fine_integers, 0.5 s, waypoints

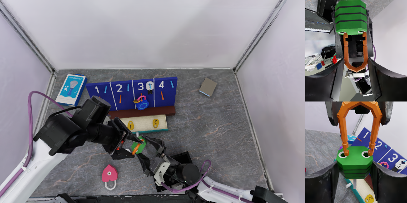R 216 13 227, 48 85 23, 73 -53 44, 58. L 189 27 303, 2 -63 -78, 70 -54 46, 46. Camera 56 -23 877, 47 -2 -88, -2 -100 1
21592,1331,22654,-12474,-11783,-20661,5790,18887,2715,30289,22976,9530,-3066,4604

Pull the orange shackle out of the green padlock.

21813,1228,18434,-14355,-12901,-18678,1634,17407,3481,32935,23037,9583,-2955,0
